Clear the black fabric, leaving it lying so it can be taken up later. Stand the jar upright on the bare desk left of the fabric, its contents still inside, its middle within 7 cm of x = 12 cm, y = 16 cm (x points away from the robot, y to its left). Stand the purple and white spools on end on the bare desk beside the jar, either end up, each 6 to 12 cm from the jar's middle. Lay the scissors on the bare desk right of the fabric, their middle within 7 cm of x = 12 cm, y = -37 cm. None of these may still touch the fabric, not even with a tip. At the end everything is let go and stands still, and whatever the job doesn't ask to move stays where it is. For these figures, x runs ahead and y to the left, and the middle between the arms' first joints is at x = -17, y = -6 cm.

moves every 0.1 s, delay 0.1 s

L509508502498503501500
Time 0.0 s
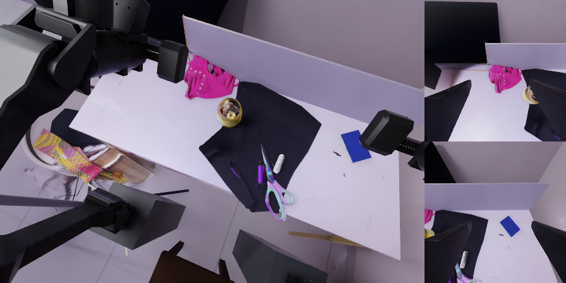C571 R587589288529567569592500462086 L472588334531567568592497460087

L534531504494509504500
L562559501489516507500
L579581490485522511500
L579587477485523512500
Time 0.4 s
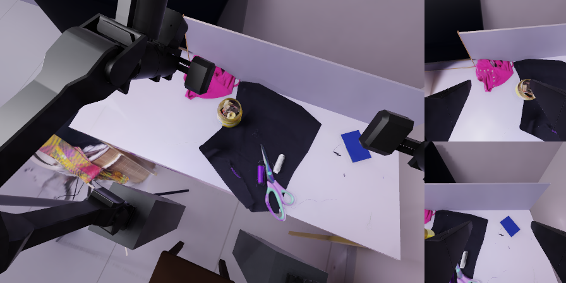C571 R587589288529567569592500462086 L497613331537580547580498440087

L565578469488520511500
L541552475493513508500
L516522488497506504500
L503503499
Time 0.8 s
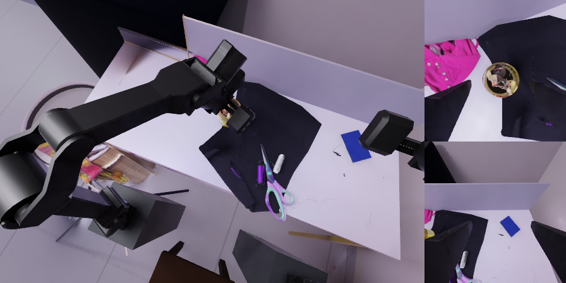C571 R587589288529567569592500462086 L511631323536587533569499428087

L500498502
hold
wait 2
L501506500
L503512499
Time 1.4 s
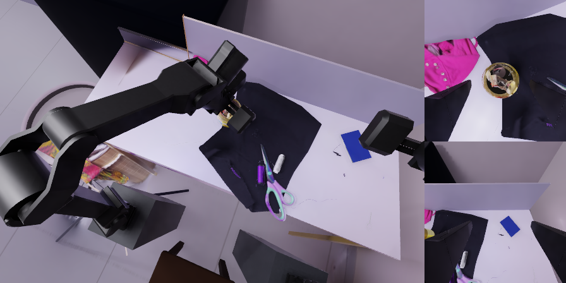C571 R587589288529567569592500462086 L511632323536587534569499428087

L503510499
L502510500
L502512502
L501511502
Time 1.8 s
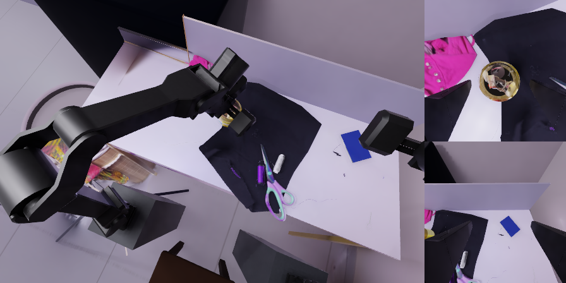C571 R587589288529567569592500462086 L512636323536587533569500428087

L502511501
L502512502
L501510501
L501509501
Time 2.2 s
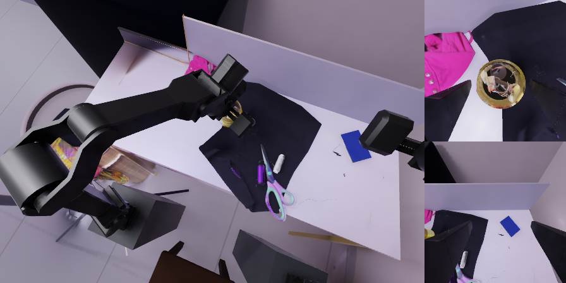C571 R587589288529567569592500462086 L513641324536587533569500428087

L501511501
L502511501
L501510501
L501509500
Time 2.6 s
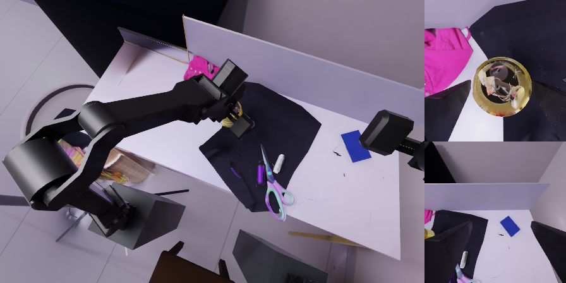C571 R587589288529567569592500462086 L513645324536587533569500428087

L501509501
L501508501
L501504500500500500476
L501500500501501500476
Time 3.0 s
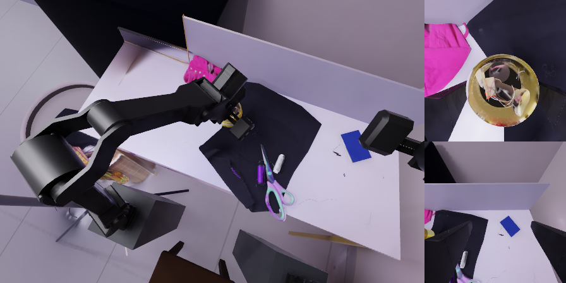C571 R587589288529567569592500462086 L513647324536587533569500428072

L501499500501501500490
L500500500500500500493
L500495500500500500493
L500490500500500500493
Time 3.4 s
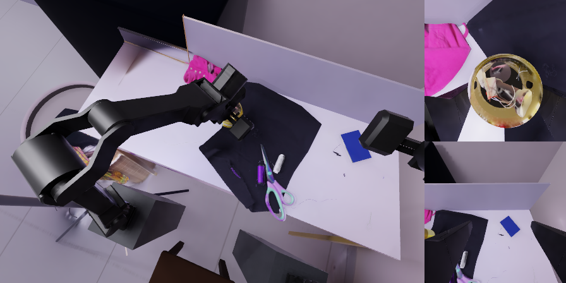C571 R587589288529567569592500462086 L513647324535587533569500427070

L500484500
L500480500
L500487500
L501495501
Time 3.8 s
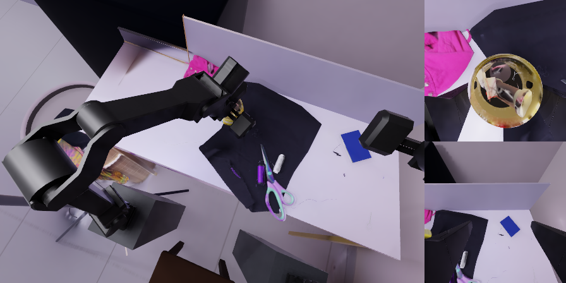C571 R587589288529567569592500462086 L513641324535587533569500427070

L501500501
hold
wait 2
L488499502500497500490
L458500508500490499490
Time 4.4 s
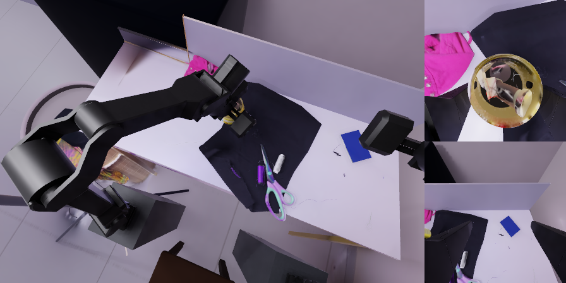C571 R587589288529567569592500462086 L512641325535587534569500428070

L424503510500482499490
L403507503500477500490
L403511492500476500490
L419513486500479500490
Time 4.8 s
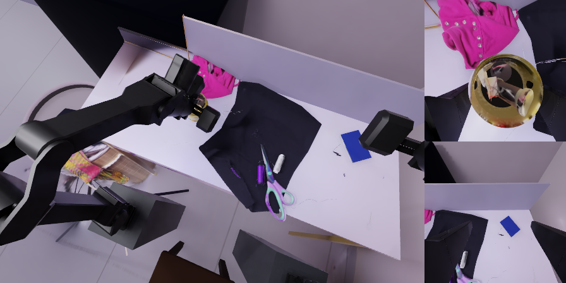C571 R587589288529567569592500462086 L478643326524587543588500452069

L449510487500486500490
L480504494500494500490
L497500499500499500504
hold
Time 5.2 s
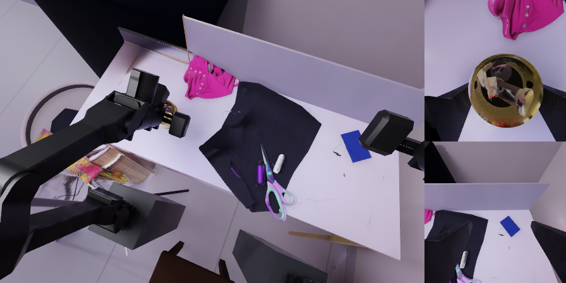C571 R587589288529567569592500462086 L465645323519587546593500462069

L500499501501500500490
hold
hold
hold
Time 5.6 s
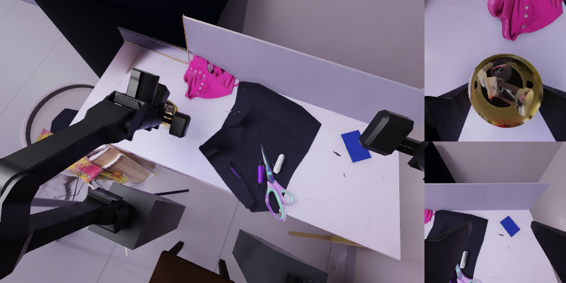C571 R587589288529567569592500462086 L465645323519587546593500462069

L500500500500500500504
L500501500500500500490
L500503500500500500493
L500503500500500500493
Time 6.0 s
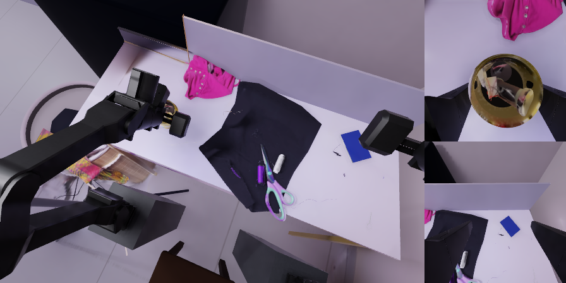C571 R587589288529567569592500462086 L465645323519587546593500462069

L500504500500500500493
L500505500
L500504500
L500503499
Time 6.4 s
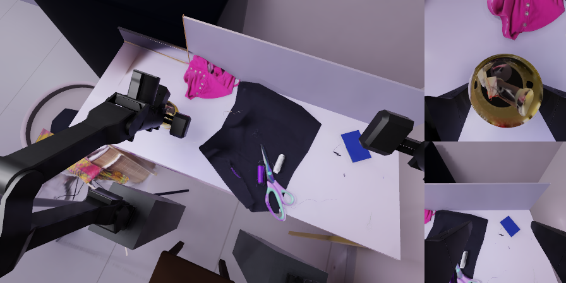C571 R587589288529567569592500462086 L465647323519587546593500462069

L500504499
L499504500
L500504500
L500504500
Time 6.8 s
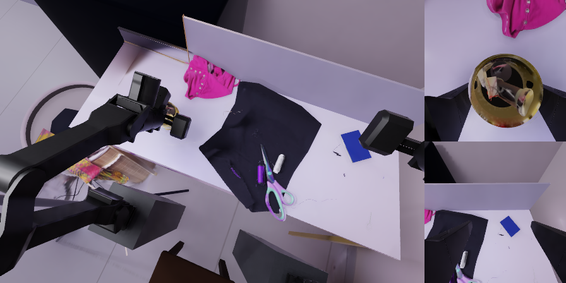C571 R587589288529567569592500462086 L465648323519587546593500462069

L500503500
L500505499
L500500500
L500500500
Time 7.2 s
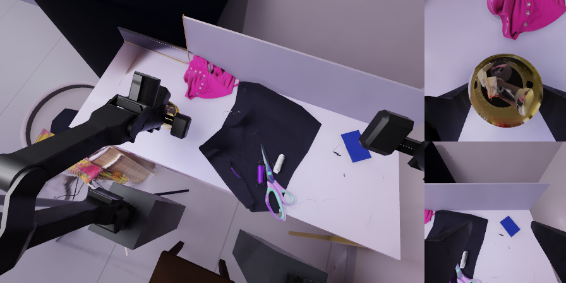C571 R587589288529567569592500462086 L466648323519586547593500462069

hold
hold
L500502499
L500501499500500500517
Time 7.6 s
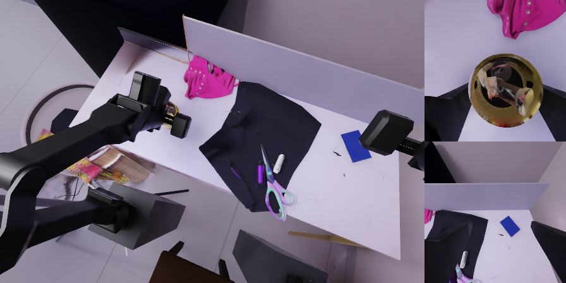C571 R587589288529567569592500462086 L466648323519586547593500462072

L500501499499500500517
L499501499499500500511
hold
L500488501
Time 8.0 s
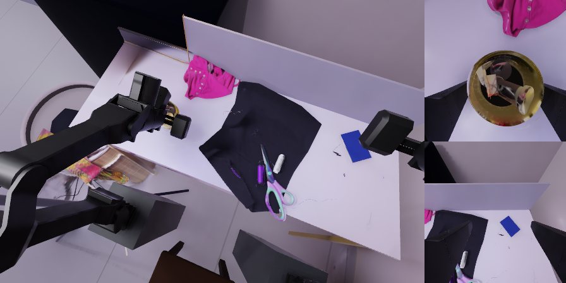C571 R587589288529567569592500462086 L465648323519587546593500463086

L500478500
L499463501
L497454501
L487448503500497500500
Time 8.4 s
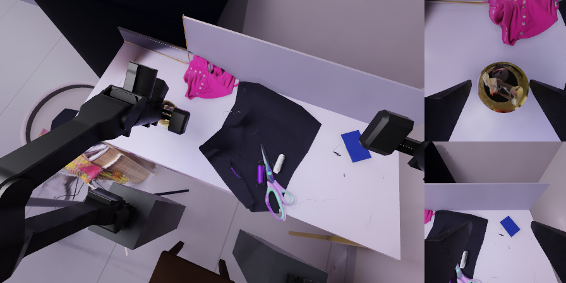C571 R587589288529567569592500462086 L464633324518587546593500463086

L478448504500493500500
L468451505500491500500
L462456505500492500500
L459462506500492500500
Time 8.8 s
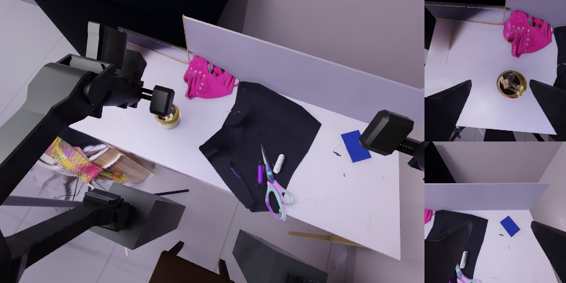C571 R587589288529567569592500462086 L451614326513587548597500474086

L460466505500492500500
L477480503500495500500
L493494500
hold
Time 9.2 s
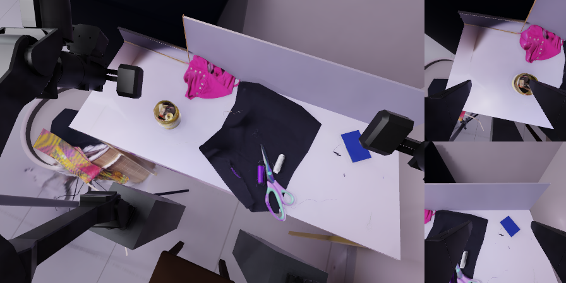C571 R587589288529567569592500462086 L443607327510587549598500480086

hold
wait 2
R494510503497497501500
R477538508487491503500
R455573510475482505500
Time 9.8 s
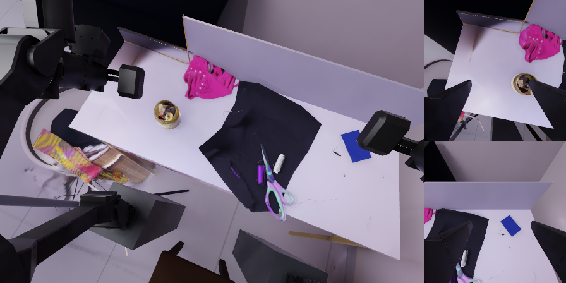C571 R581598290521575563595499470086 L443608327510587548598500480086

R435599501465474505500
R425606483460470504500
R425600463459468502500
R437584450462470500500
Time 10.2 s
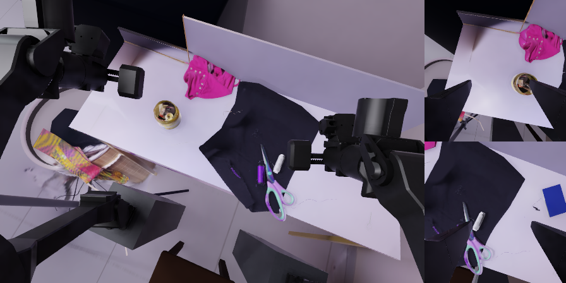C571 R553637279499598518599498513086 L443608327510587548598500480086

R455561451470476498500
R476536465481485498500
R491513486493494499500
R498502498
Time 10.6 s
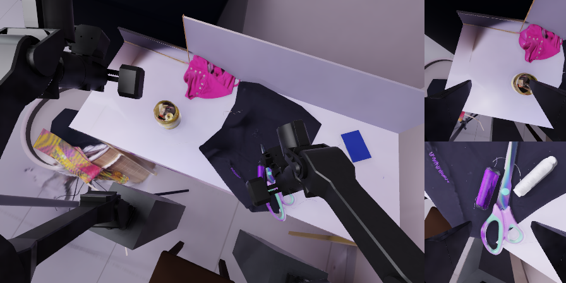C571 R544649268500600495595502531086 L443608327510587548598500480086

hold
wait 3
R501502501500501500479
R501504501500503500479
R500508500499502500490
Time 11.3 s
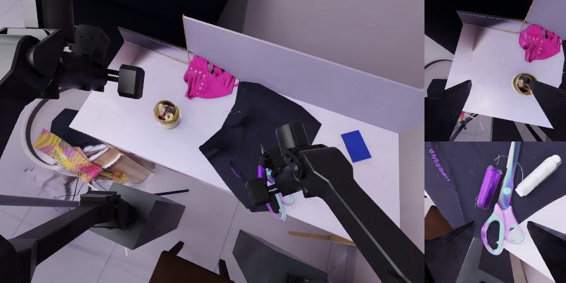C571 R544650268500600496596502529062 L443608327510587548598500480086

R500510499499501500509
R500511500
R500511500
R500509499
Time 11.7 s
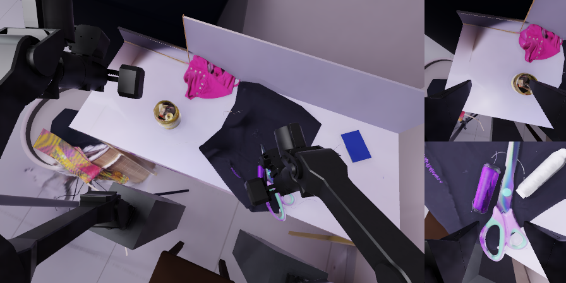C571 R544654268500600495596502528064 L443608327510587548598500480086

R500506499
R500503500500500500474
R500501500500500500474
R500500499500500500484
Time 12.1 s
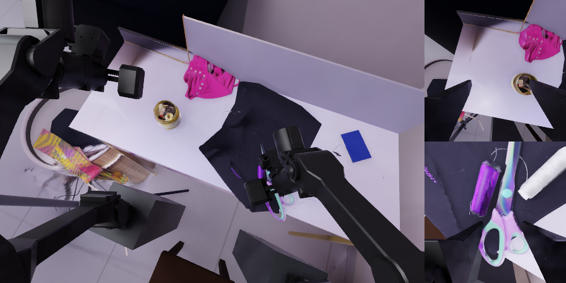C571 R544655268500600496596502529052 L443608327510587548598500480086

R500500499500500500487
R500494500500499500487
R500489500499500500487
R503476500
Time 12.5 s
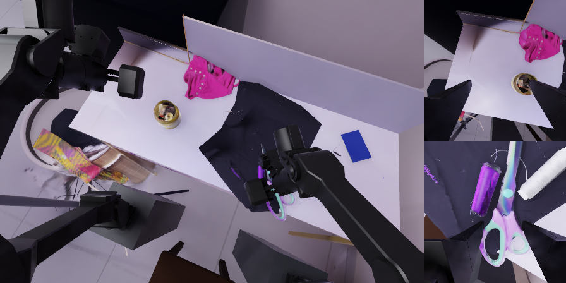C571 R544652268500600496596502529051 L443608327510587548598500480086

R507467498
R506477499
R502492500
hold
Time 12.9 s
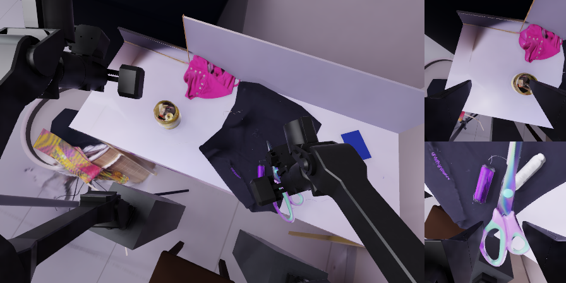C571 R546645268499600495596502528051 L443608327510587548598500480086

hold
hold
R503500501
R514502503
R528504504
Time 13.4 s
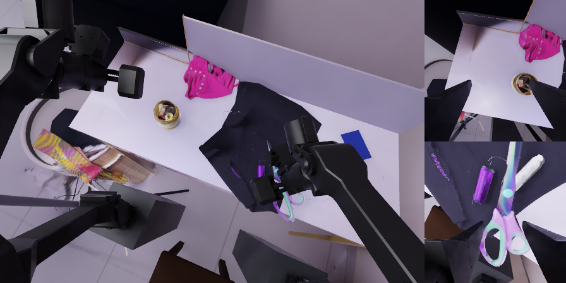C571 R548645268499600495596502528051 L443608327510587548598500480086

R540506503
R549508500500501500490
R556509496
R558509490
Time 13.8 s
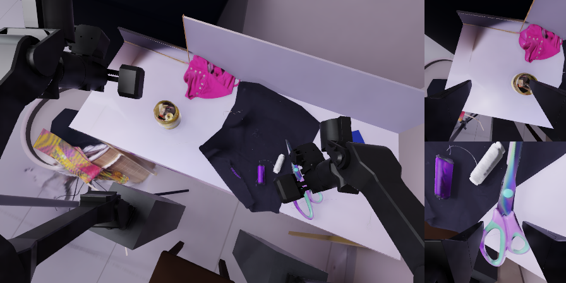C571 R566648269498600495596503527051 L443608327510587548598500480086

R556509486500501500490
R551509482
R544508482
R533506484
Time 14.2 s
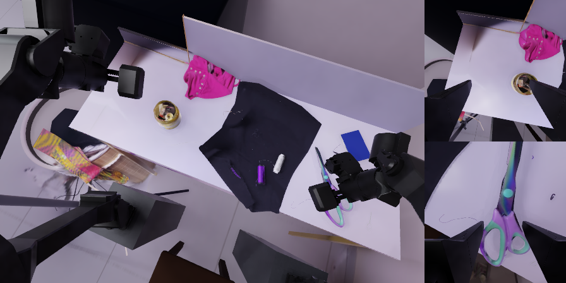C571 R586651262497600496597504526051 L443608327510587548598500480086

R519504489
R507501496
hold
hold
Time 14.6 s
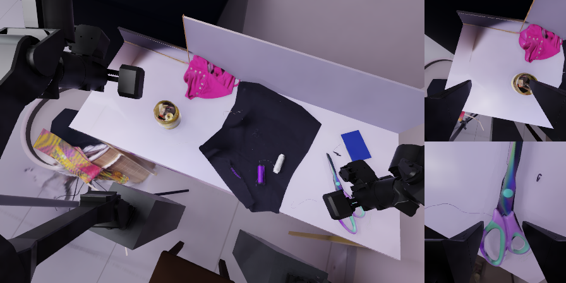C571 R591652260496600496596504526051 L443608327510587548598500480086

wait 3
R500502500
R501503500
R500503500
R500504500
R500505499
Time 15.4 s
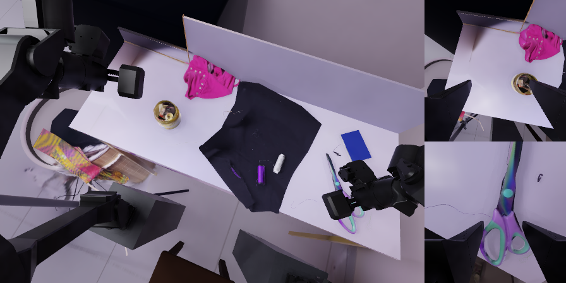C571 R591654260497600496596504526051 L443608327510587548598500480086

R500504499
R500503500
R500504500
R499504500
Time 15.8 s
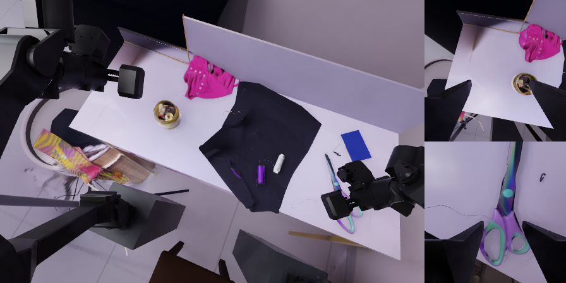C571 R591655260497600497596504526051 L443608327510587548598500480086

R499504499
R500500500
R500500500
hold
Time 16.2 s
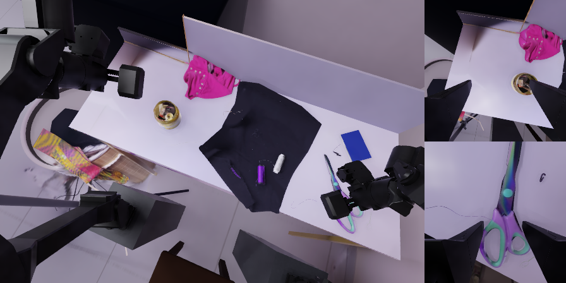C571 R591655260497600496596504526051 L443608327510587548598500480086

hold
hold
R500500500500500500515
R500501500500501500515
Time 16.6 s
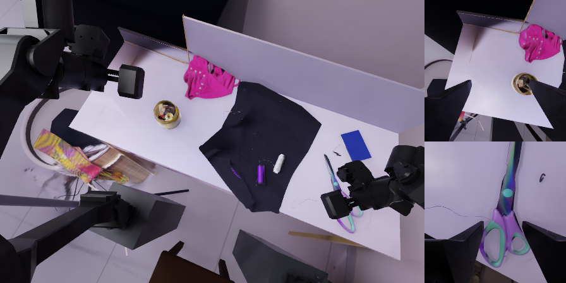C571 R591655260497600497596504526054 L443608327510587548598500480086

R500501500500501500512
hold
R500495500
R500491500
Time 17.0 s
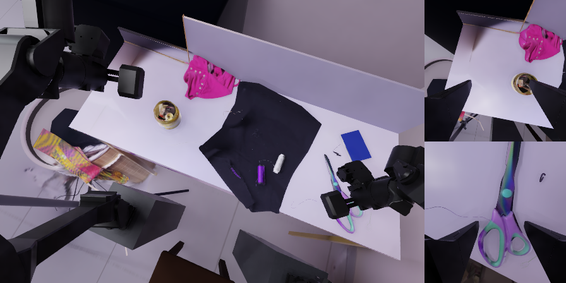C571 R592655260497600497597504526066 L443608327510587548598500480086

R500486500
R500484500
R498482501497503499472
R497481501494506499472
